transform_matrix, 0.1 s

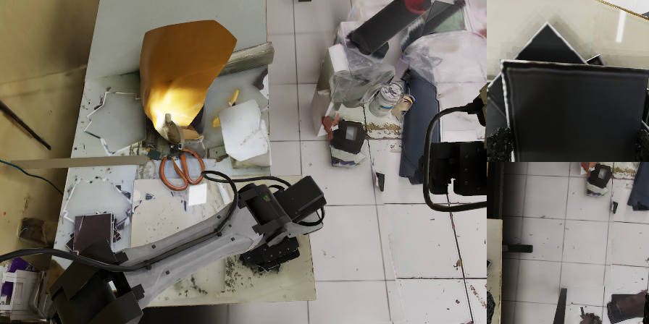R 271 -348 305, 46 3 -89, 1 -100 -2, 94. L 233 -97 38, 7 -14 -99, -95 -32 -3, 76. Camera 74 -30 799, 40 -2 -92, -4 -100 0
right matrix: 0.890 0.007 0.455 0.271 -0.005 -1.000 0.026 -0.348 0.455 -0.025 -0.890 0.305; gripper: 0.094
left matrix: 0.315 -0.946 0.074 0.233 -0.936 -0.323 -0.139 -0.097 0.156 -0.025 -0.987 0.038; gripper: 0.076

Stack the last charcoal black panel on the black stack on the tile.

right matrix: 0.890 0.008 0.456 0.271 -0.005 -1.000 0.026 -0.348 0.456 -0.025 -0.890 0.305
left matrix: 0.315 -0.946 0.075 0.233 -0.935 -0.323 -0.148 -0.098 0.165 -0.024 -0.986 0.041; gripper: 0.064
